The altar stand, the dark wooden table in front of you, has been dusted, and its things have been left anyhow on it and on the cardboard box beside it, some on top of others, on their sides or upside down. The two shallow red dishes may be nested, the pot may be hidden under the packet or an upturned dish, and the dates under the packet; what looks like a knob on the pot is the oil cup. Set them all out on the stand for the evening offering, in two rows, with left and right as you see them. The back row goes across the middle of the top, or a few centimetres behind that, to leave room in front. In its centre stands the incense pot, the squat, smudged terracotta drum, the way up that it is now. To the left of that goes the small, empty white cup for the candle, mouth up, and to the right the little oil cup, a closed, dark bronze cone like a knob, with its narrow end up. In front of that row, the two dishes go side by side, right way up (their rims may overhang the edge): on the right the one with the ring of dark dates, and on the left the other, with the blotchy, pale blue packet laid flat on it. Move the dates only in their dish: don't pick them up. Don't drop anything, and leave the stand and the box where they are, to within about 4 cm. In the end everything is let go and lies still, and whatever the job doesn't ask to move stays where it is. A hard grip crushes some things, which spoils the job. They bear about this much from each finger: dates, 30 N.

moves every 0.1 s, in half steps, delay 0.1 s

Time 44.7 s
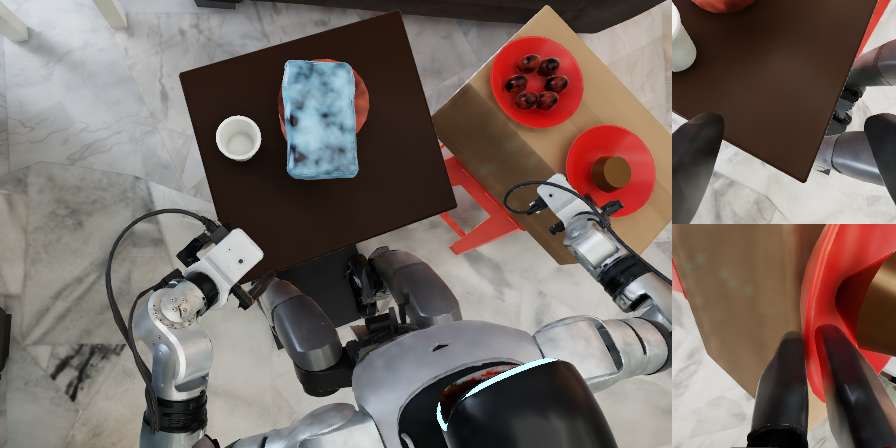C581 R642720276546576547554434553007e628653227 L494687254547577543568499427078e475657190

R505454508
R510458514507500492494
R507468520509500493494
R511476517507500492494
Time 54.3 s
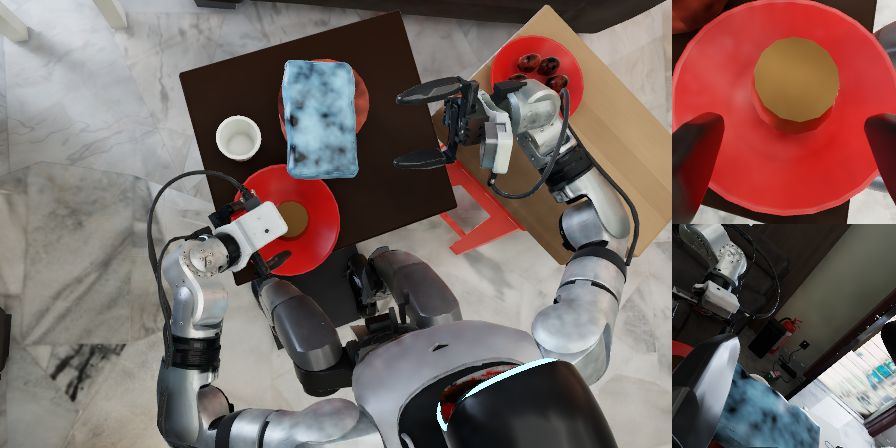C581 R537649286403492476487431572077e606656261 L503700263555577532552499414078e478664202

R502488505 L504498501
R502490505
R502490505
R502492505
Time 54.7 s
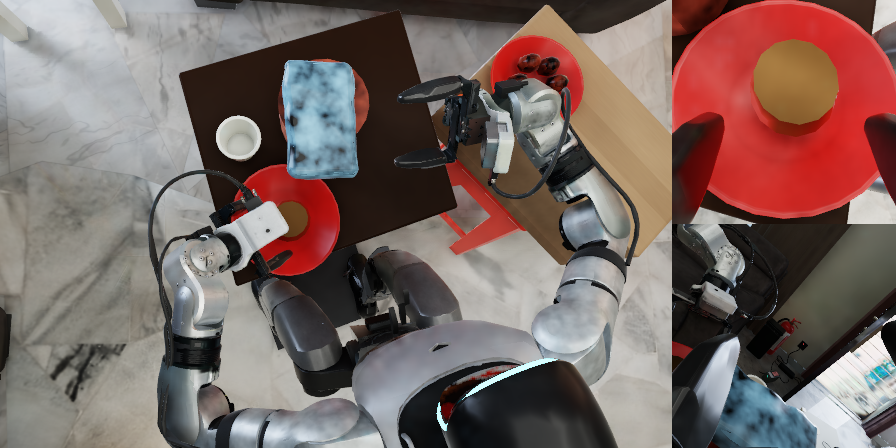C581 R537648286403492476489431571077e606656261 L503700263556577532551499414078e478665203

R501496503
hold
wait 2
L507508505
L512516507
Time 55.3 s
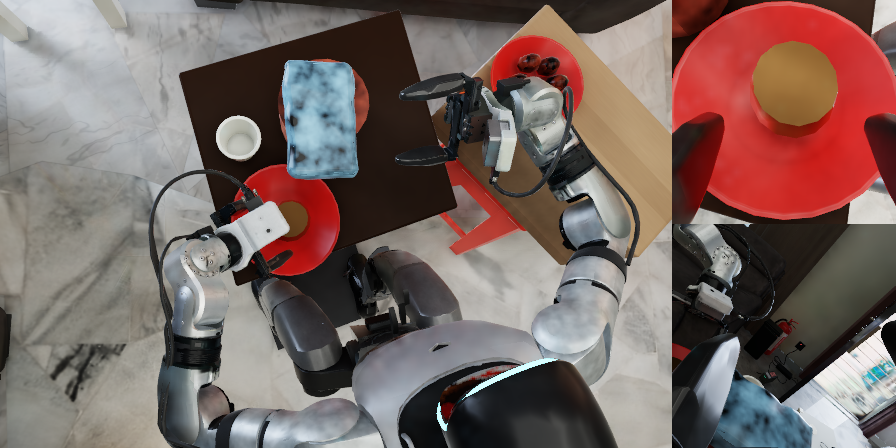C581 R537647286403491476489431571077e605656261 L504700263556577532551499414078e478665203

L521530512
L524542515
L528546517
L524544515
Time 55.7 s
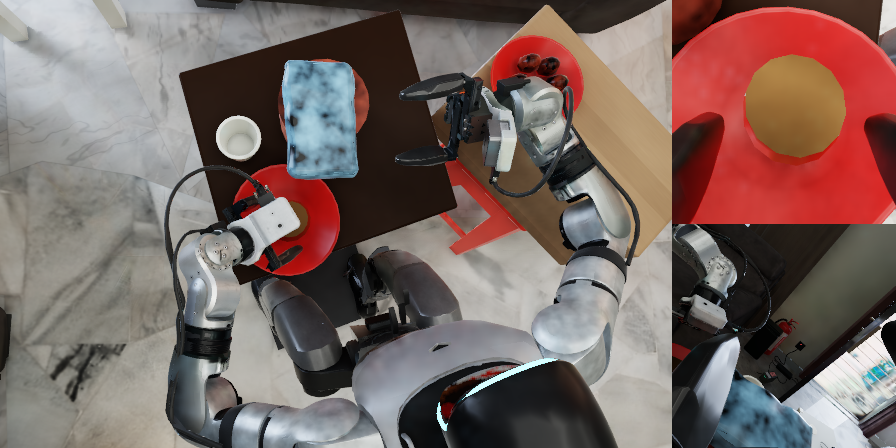C581 R537647286403491476489430571077e605656261 L509706265556576532551499414078e480668205

L515534510
L510524508
L503514503499500502460
L502506501499500502460
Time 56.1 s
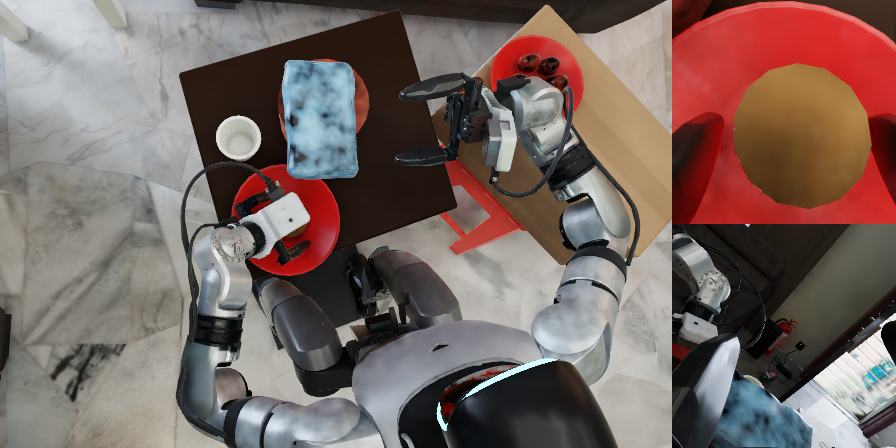C581 R537647286403491476489430571077e605656261 L511710267556577532551499414066e482670207

L500502500500500500460
L500502500500500500460
L500502500500500500460
hold
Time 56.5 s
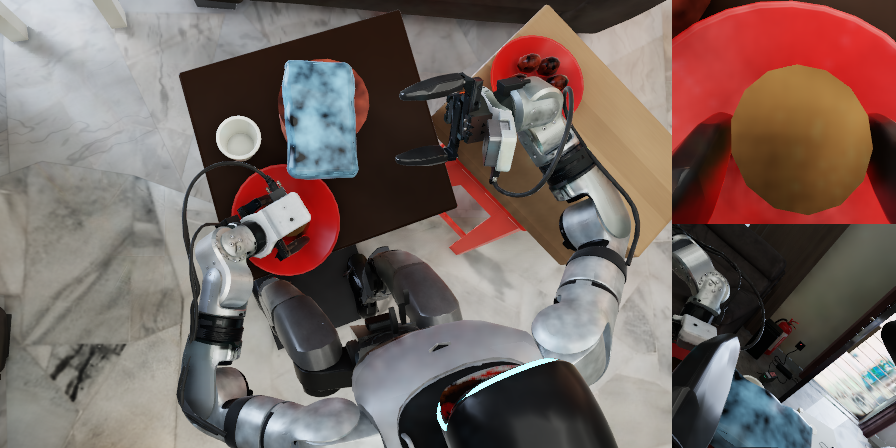C581 R537647286403491476489430571077e605656261 L511710267556577532551499414065e483671207

hold
hold
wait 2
R491502496494502500500 L500482500
R482502491489504502500 L499464502
